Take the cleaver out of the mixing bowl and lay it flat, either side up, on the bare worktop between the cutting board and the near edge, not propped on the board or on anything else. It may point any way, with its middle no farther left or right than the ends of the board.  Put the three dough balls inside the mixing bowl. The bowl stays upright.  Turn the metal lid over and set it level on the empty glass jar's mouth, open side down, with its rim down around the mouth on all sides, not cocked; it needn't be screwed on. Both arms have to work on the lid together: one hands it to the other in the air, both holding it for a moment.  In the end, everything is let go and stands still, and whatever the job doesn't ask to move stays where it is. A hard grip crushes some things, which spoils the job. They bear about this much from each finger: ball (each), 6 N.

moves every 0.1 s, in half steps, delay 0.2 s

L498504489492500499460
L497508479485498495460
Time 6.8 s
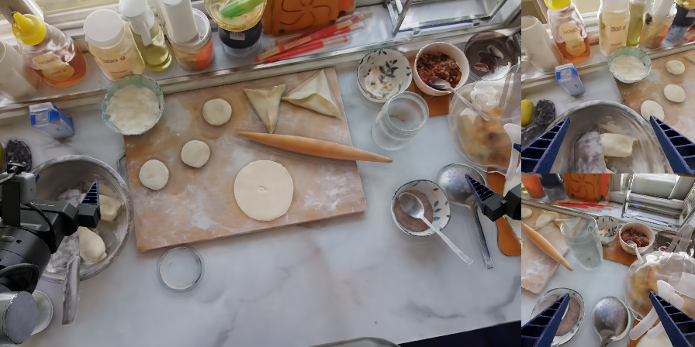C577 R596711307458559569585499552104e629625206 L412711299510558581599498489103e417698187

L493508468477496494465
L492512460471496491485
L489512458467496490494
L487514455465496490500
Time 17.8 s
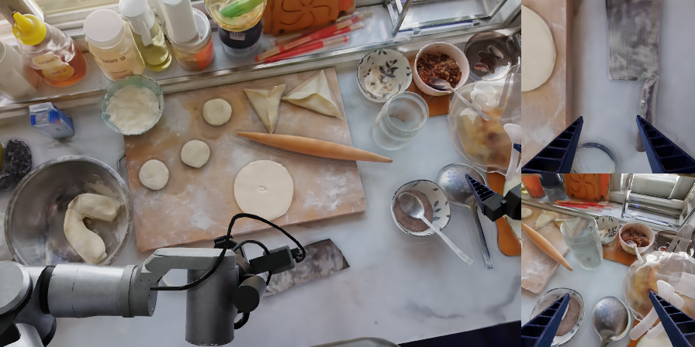C577 R596711307458559569585499552104e629625206 L486743262515598516531511405069e415666244

L450488555499488496500
L448490556499488496500
L446494554498488498500
L446494554498488498500e481494483
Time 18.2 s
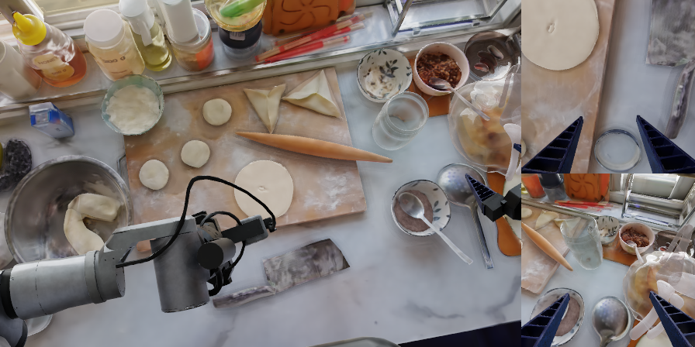C577 R596711307458559569585499552104e629625206 L476740272517597516537509407069e407660240

L449494552499490496500e485498483
L449496552499488496500
L446498554498488498500
L446498554496488497500
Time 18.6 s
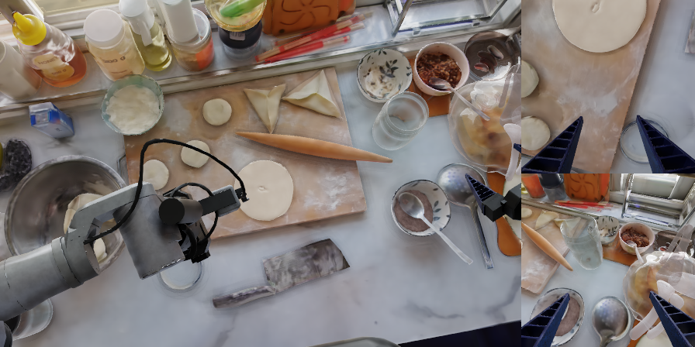C577 R596711307458559569585499552104e629625206 L466739283518597516543506410069e403658237

L446498556498488498500
L446498556499488496500
L449498550499490496500
L466498535500492498500
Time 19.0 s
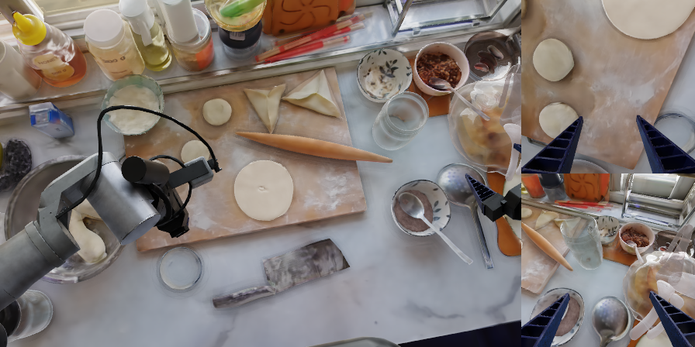C577 R596711307458559569585499552104e629625206 L456739293519597515549503413069e402657236

L475500528500494500500
L477502529498496498500
L473500530498494498500
L478500523500494498500
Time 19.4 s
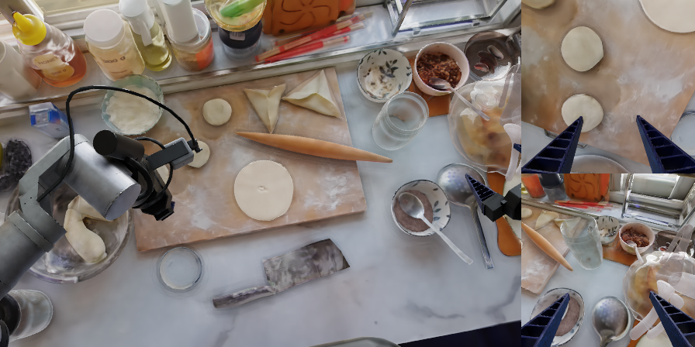C577 R596711307458559569585499552104e629625206 L449740300520597515553502415069e403657237

L485500518
L489502514498496498500
L490502512
L490502511
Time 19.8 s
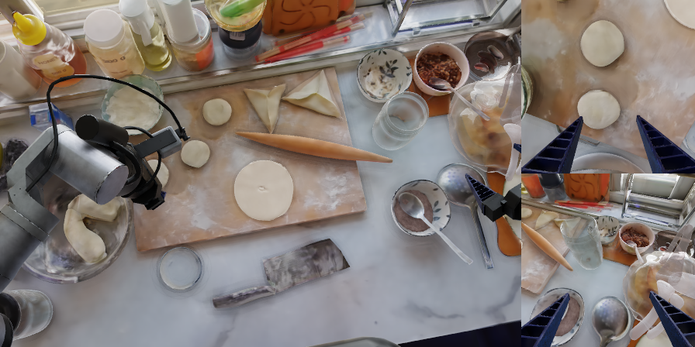C577 R596711307458559569585499552104e629625206 L444740304521597515556501417069e404657238

L492502509
L494502509
L492500509500496500500
L495500507
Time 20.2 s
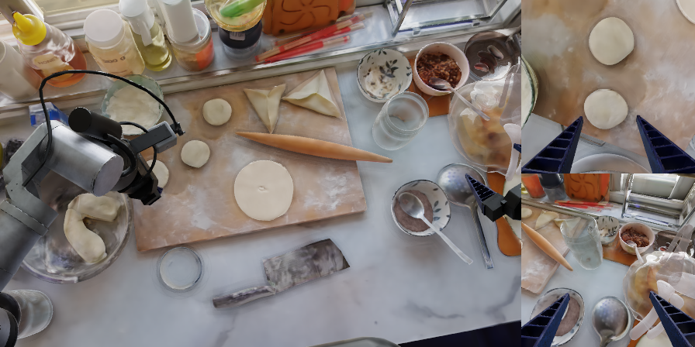C577 R596711307458559569585499552104e629625206 L443741306521597515557500418069e405657239

L499498506e504510499
hold
hold
hold
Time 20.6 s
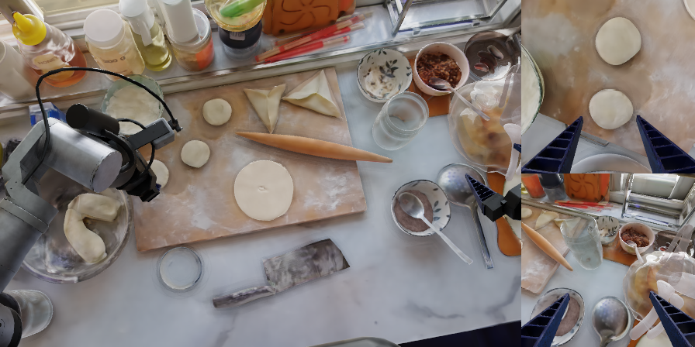C577 R596711307458559569585499552104e629625206 L442741308521597515558500419069e406658239

hold
L500506498500500500510
L502510498500500500510
L504510499500500500506
L504510501
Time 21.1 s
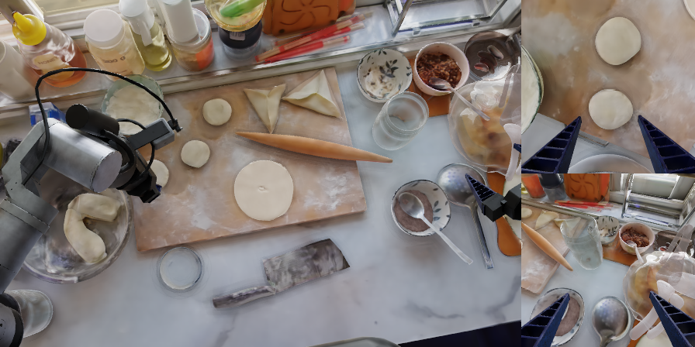C577 R596711307458559569585499552104e629625206 L442742307521597515558500419076e406659239

L502512500
L502514500
L500512500
L500510498
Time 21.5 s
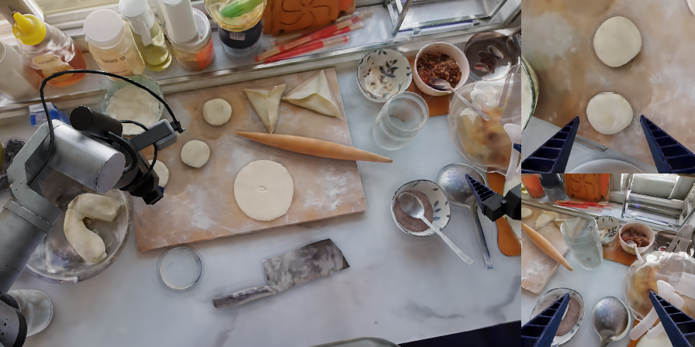C577 R596711307458559569585499552104e629625206 L443744308521597515558500419079e406660239

L500512498
L500514500
L500514500
L500512500
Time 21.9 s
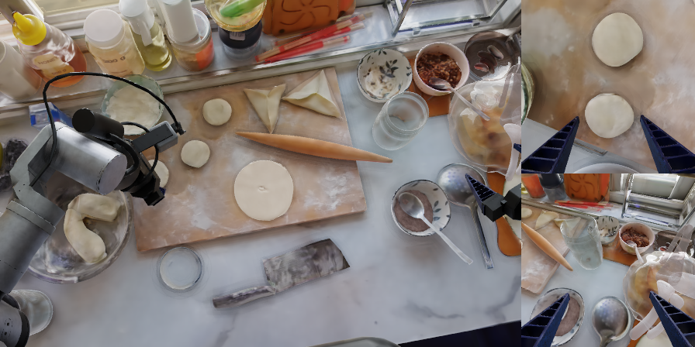C577 R596711307458559569585499552104e629625206 L443746307521597515558500419079e407661239

L500512498
L500514500
L500512500
L500500500
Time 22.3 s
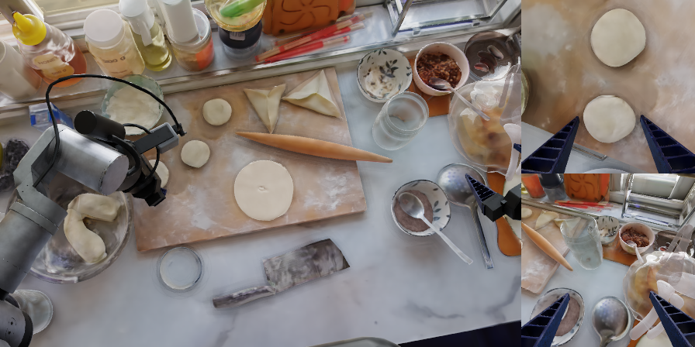C577 R596711307458559569585499552104e629625206 L443748308521597515558500419079e407662239

L500500500
L500500500
hold
L500500498500500500495
L500500500500500500495
L498500500500500500495
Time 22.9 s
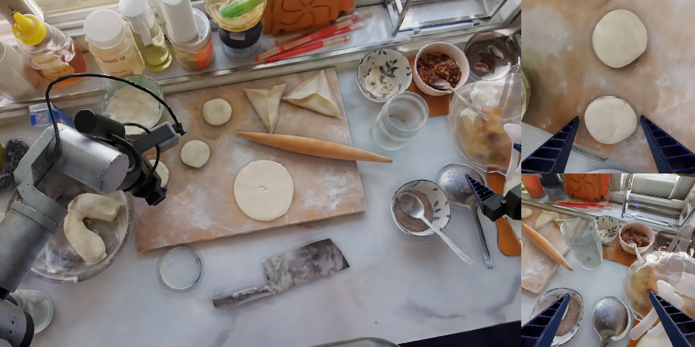C577 R596711307458559569585499552104e629625206 L443748308521597515558500419079e408662240

L498500500500500500495
L500500500500500500495
L500500500500500500495
L500500500500500500495
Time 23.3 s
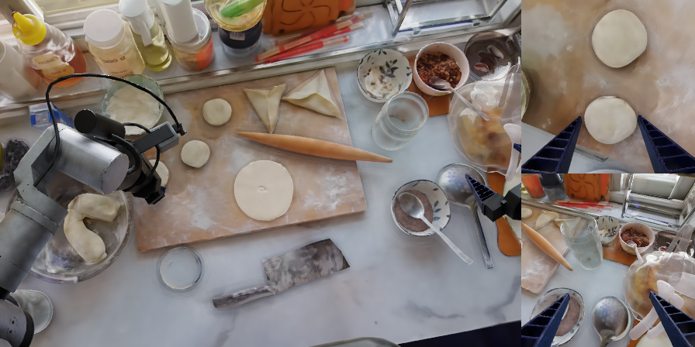C577 R596711307458559569585499552104e629625206 L443748308521597515558500419072e408662240

L500500500500500500495
L500500500500500500495
L500500500500500500495
hold
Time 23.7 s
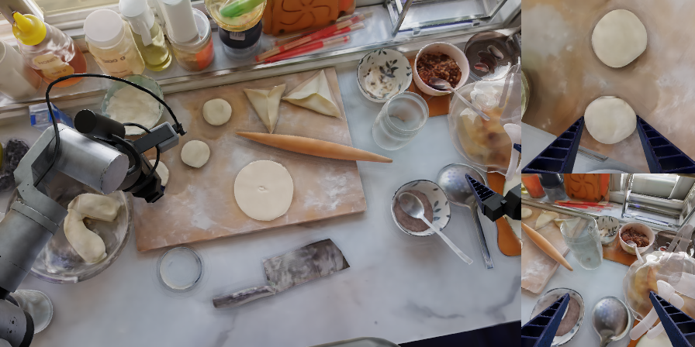C577 R596711307458559569585499552104e629625206 L443748308521597515558500419065e408662240

hold
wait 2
L500478500
L500458500
L501432504
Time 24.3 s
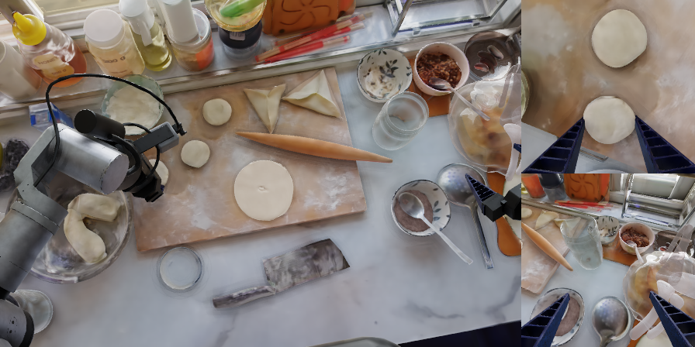C577 R596711307458559569585499552104e629625206 L442747308521597515558500419062e407661240

L504418503
L503428505
L505446505
L504474503
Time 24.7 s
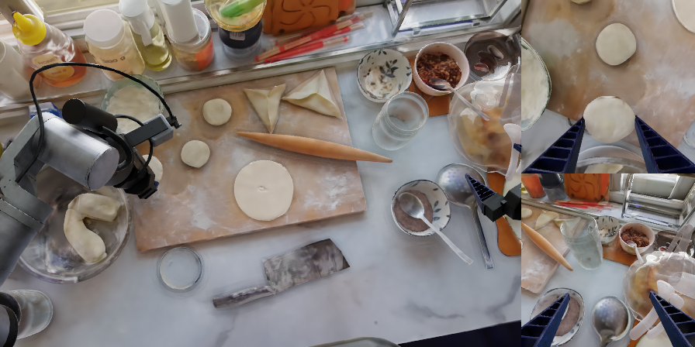C577 R596711307458559569585499552104e629625206 L442735307521597515558500419062e405656239

L501490504
L502498500
hold
hold
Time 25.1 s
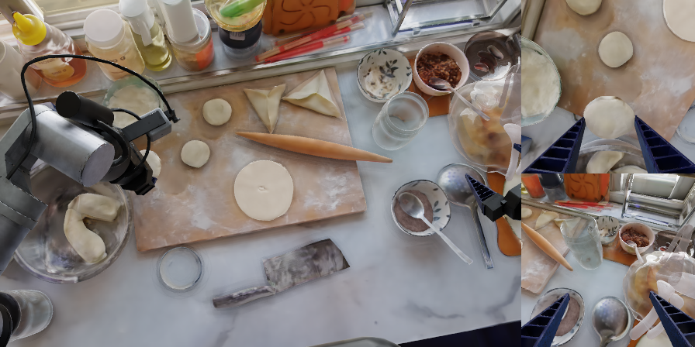C577 R596711307458559569585499552104e629625206 L442730308521597515558500419062e404654239

hold
hold
hold
hold
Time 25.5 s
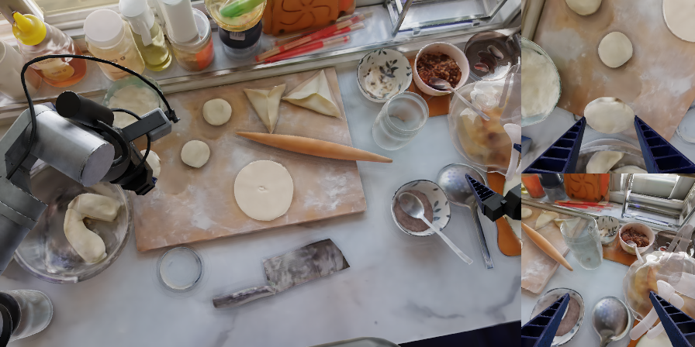C577 R596711307458559569585499552104e629625206 L442730308521597515558500419062e404654239

hold
hold
hold
hold
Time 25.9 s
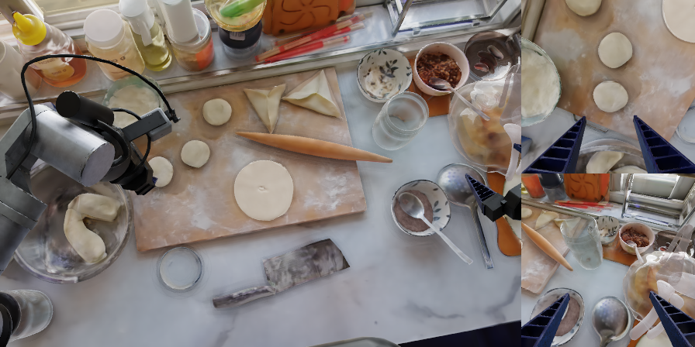C577 R596711307458559569585499552104e629625206 L443730308521597515558500419062e404654240

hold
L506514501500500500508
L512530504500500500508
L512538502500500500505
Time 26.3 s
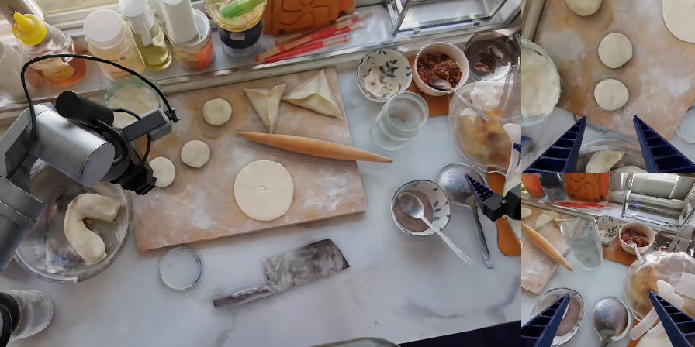C577 R596711307458559569585499552104e629625206 L443730308521597515558500419063e404654240

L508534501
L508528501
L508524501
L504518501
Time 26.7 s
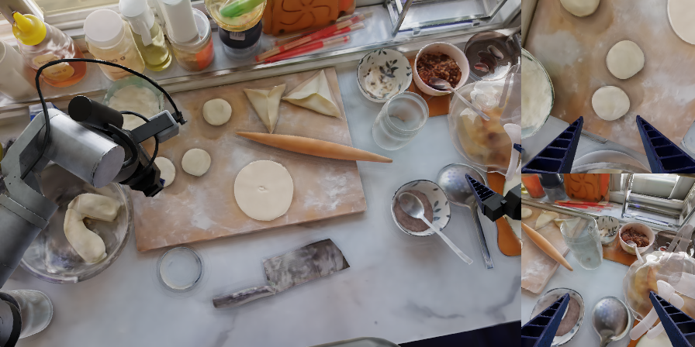C577 R596711307458559569585499552104e629625206 L445735309521596516558501419069e406657240

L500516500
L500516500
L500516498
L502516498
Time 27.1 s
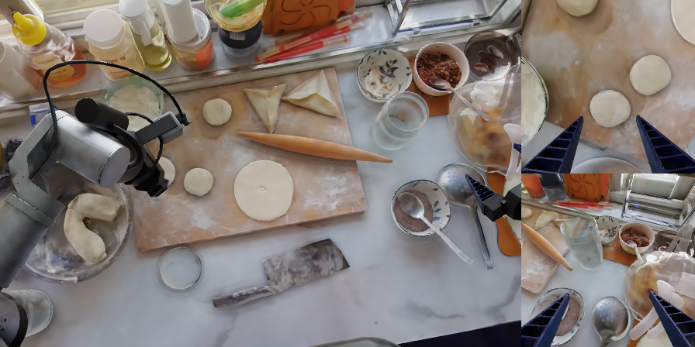C577 R596711307458559569585499552104e629625206 L446738309521596516558500419069e407658241

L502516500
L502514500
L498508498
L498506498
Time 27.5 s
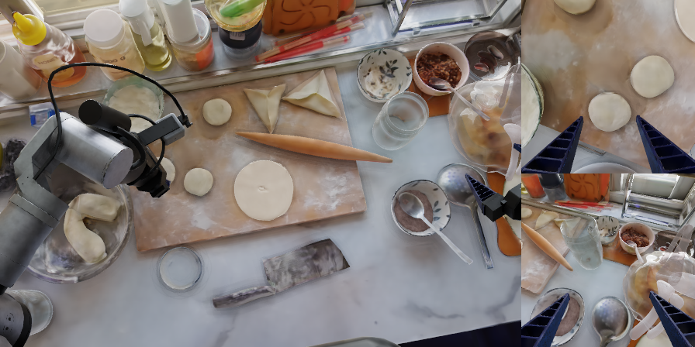C577 R596711307458559569585499552104e629625206 L446740309521596516558500419069e408659241

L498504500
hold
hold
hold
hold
